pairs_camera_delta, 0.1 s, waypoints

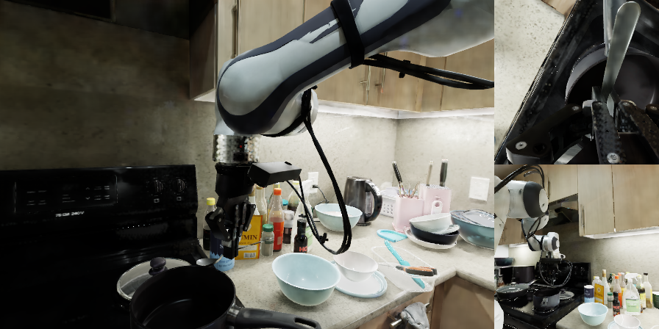R -31 164 459, -6 99 10, -53 5 -85, 9. Camera 442, 3 -99 -11

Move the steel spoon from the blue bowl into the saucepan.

position x=-47 y=+12 z=-23 rotation rx=+0.8 ry=+3.1 rz=-2.1 grip=-9
